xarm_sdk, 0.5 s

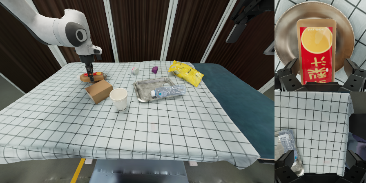R 323 -243 301, -2 0 -100, -100 -1 2, 85. L 595 321 37, -6 11 -99, -91 -41 1, 75. Camera 105 -11 357, 74 4 -67, 4 -100 -2
right.set_servo_cartesian([323.4, -243.2, 300.5, 178.8, 0.1, -89.2])
right.set_gripper_position(850)
left.set_servo_cartesian([595.1, 320.7, 36.7, 179.6, 7.1, -65.8])
left.set_gripper_position(755)

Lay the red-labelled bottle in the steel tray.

left.set_servo_cartesian([598.2, 322.2, 34.8, 179.6, 7.2, -65.2])
left.set_gripper_position(87)
